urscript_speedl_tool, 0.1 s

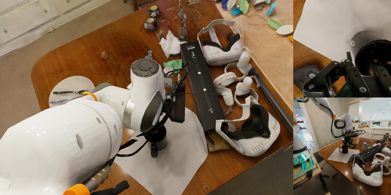R -69 779 346, 0 100 0, -11 0 -99, 28. Camera 866, -12 85 51, 99 13 0

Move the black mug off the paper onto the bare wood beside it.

speedl(in_tool([0.004, 0.000, -0.002, 0.00, 0.05, 0.01]), a=5)
rq_move(255)
